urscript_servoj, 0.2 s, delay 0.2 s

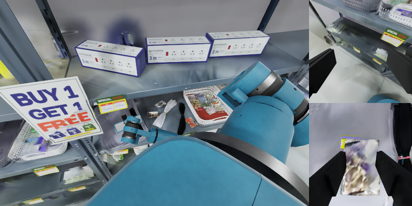R joints 113 -96 54 89 -19 -89 -126, 509 -315 45, 54 -18 -82, -34 -94 -2, 41. L joints -98 -63 166 -123 36 87 -76, 487 300 117, 78 0 -62, 0 -100 0, 72. Torso joints 413. Base. Head -49 46. Camera 40 -44 772, 46 -52 -72, -75 -66 0
servoj([1.9644, -1.6695, 0.9506, 1.5481, -0.3337, -1.5581, -2.2069]) # right
rq_move(111) # right
servoj([-1.7142, -1.0922, 2.8908, -2.1530, 0.6212, 1.5100, -1.3340]) # left
rq_move(0) # left
set_torso([0.413])
set_base([0.000, 0.000, 0.0000])
set_head([-0.8534, 0.7978])

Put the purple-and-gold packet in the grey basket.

servoj([1.9645, -1.6612, 0.9328, 1.5038, -0.3246, -1.5214, -2.1755]) # right
rq_move(43) # right
set_base([0.000, 0.000, -0.0001])
set_head([-0.8523, 0.7979])
